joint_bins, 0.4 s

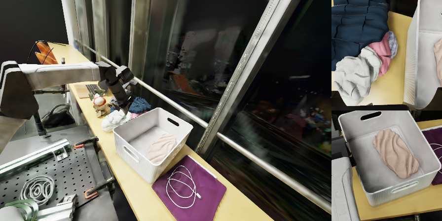R joints 16 126 129 -62 -7 -10, 483 151 194, 47 26 -84, 47 -88 -1, 51. Camera 300 -398 566, 59 65 -49, 80 -56 21

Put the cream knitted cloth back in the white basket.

147 117 102 142 137 141 157
